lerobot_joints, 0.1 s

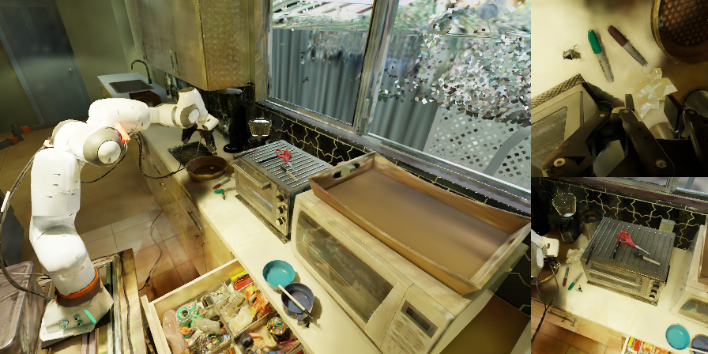R joints 20 18 14 -88 -10 125 56, 630 383 240, 29 12 -95, 30 93 21, 40. Camera 301 -810 822, 40 76 -52, 89 -46 0
{"j1.pos": 19.9, "j2.pos": 17.8, "j3.pos": 14.4, "j4.pos": -88.4, "j5.pos": -10.2, "j6.pos": 124.7, "j7.pos": 56.2, "grip.pos": 45}

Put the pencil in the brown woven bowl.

{"j1.pos": 15.2, "j2.pos": 20.6, "j3.pos": 15.1, "j4.pos": -74.9, "j5.pos": -8.1, "j6.pos": 114.0, "j7.pos": 34.7, "grip.pos": 45}
